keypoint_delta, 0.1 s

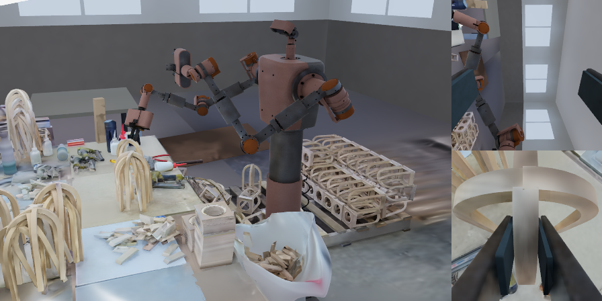R -478 707 2091, -24 82 -52, -91 0 41, 15. L -211 275 1813, -34 0 94, 1 -100 0, 78. Camera 964, 0 34 94, 100 0 0

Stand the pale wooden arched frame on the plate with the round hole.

R500506500487500506514500494 L500502502500500500500500500
